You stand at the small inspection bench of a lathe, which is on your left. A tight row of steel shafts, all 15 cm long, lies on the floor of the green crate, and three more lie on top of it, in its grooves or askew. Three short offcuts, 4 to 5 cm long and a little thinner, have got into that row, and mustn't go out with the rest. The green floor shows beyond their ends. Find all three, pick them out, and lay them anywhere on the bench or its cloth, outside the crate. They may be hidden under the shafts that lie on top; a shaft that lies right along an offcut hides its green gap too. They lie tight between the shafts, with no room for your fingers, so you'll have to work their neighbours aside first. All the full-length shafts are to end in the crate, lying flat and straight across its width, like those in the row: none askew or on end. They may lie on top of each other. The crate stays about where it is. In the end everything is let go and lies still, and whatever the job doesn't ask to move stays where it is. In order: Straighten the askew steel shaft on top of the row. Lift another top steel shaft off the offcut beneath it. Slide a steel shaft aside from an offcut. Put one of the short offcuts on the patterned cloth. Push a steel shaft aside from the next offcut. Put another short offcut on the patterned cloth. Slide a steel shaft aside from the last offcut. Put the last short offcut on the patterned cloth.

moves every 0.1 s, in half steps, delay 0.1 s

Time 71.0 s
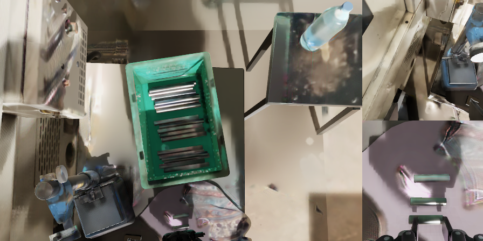C584 R498750186497598520599500515034 L408652162485588544594500533088

R500518500
R500512500
R502506501500500500534
R502502501500500500534
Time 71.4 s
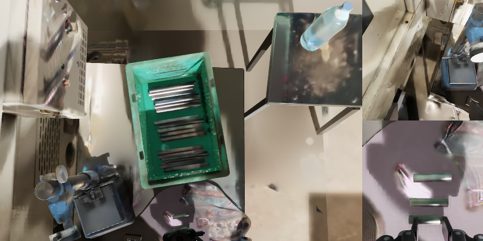C584 R498753186497598520599500515034 L408652162485588544594500533088

R502496501500500500534
R503490499501500498534
R503480499501500498529
R500472500500500500513
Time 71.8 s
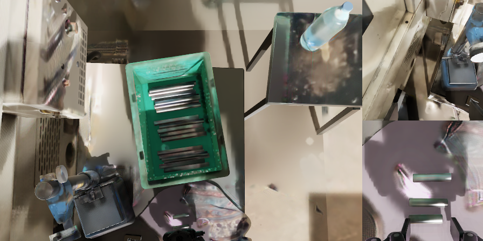C584 R498753186497598520599500515054 L408652162485588544594500533088

R497462501
R498458499
R498454496
R498452496
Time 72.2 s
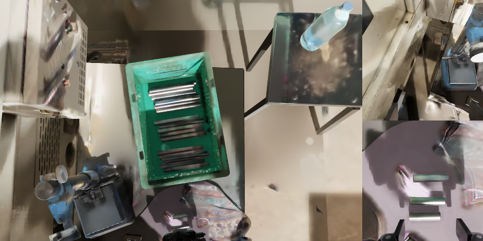C584 R499749186497598520599500515068 L408652162485588544594500533088

R498452492
R498450492
R498452487
R499452486
